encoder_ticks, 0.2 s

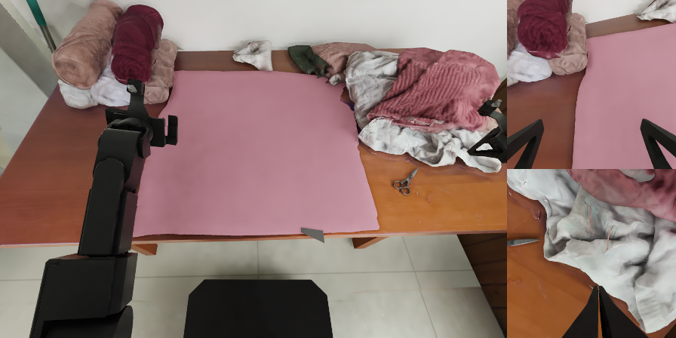R joints -44 53 37 -32 -33 63 37, 562 -561 78, 25 17 -95, 60 -80 2, 2. L joints 8 -11 1 99 1 -2 -47, 611 278 143, 86 10 -51, 0 -98 -18, 99. Torso joints 20. Base. Camera 219 26 567, 51 0 -86, 0 -100 1
1545,2654,2468,1681,1678,2759,2471,2,2138,1926,2058,3169,2054,2025,1509,99,20,0,0,2048

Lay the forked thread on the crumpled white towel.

1534,2643,2466,1708,1676,2753,2478,0,2138,1926,2058,3169,2054,2025,1509,99,20,0,0,2048
